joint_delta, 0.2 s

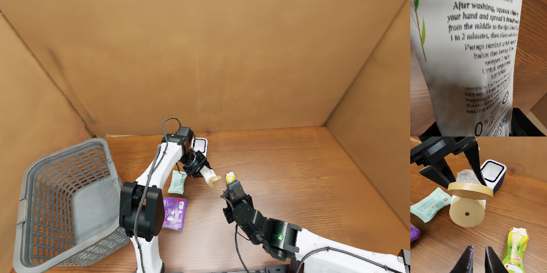R joints 60 58 35 -9 35 15, 242 -24 222, 85 33 -40, 40 -91 9, 11. L joints -15 112 99 -67 33 -49, 367 46 175, -2 -57 -82, 49 -72 49, 42. Camera -40 59 851, 67 -2 -74, -5 -100 -2

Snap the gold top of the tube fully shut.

R433576728271374590499 L499504501499498499495
